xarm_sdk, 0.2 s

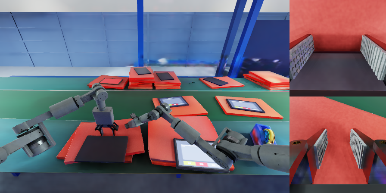R 682 98 65, 57 44 -69, 60 -80 -1, 32. L 602 221 60, 8 0 -100, -2 -100 0, 64. Base. Camera 52 -2 638, 87 0 -50, 0 -100 0
right.set_servo_cartesian([682.2, 98.4, 64.8, -179.3, -46.2, 36.7])
right.set_gripper_position(336)
left.set_servo_cartesian([601.5, 221.4, 59.9, -179.8, -4.4, -0.9])
left.set_gripper_position(673)
base.move(0.0, 0.0, 0.0)

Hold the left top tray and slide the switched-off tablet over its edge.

right.set_servo_cartesian([682.2, 98.3, 64.5, -179.3, -46.1, 36.7])
right.set_gripper_position(329)
left.set_servo_cartesian([596.5, 221.2, 59.8, -179.8, -4.4, -1.0])
left.set_gripper_position(698)
